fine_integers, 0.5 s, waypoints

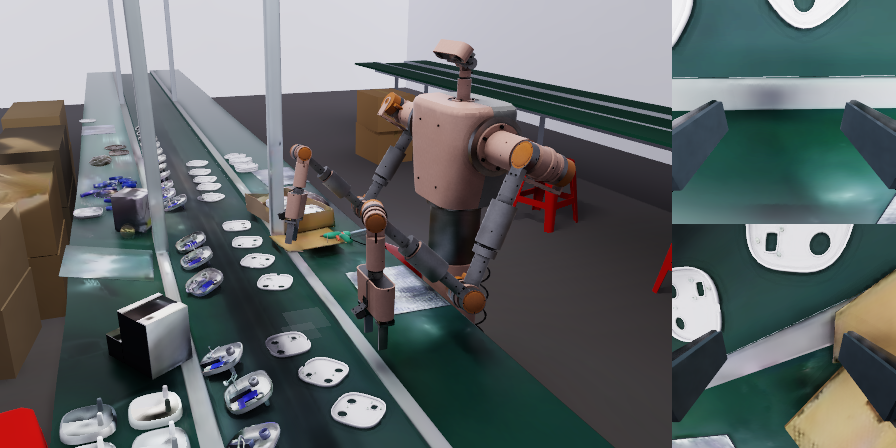R 450 -300 68, 22 15 -96, -45 -86 -24, 78. L 448 410 77, -2 1 -100, -2 -100 -1, 78. Camera 991 1612 843, -32 -88 -34, -94 34 0
45022,-30027,6802,-28365,7155,-2680,7800,44776,40950,7747,-31321,262,298,7800

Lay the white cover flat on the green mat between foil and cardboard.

54367,-12743,6515,-31301,2749,100,7800,44644,41128,7647,-31306,244,329,7800
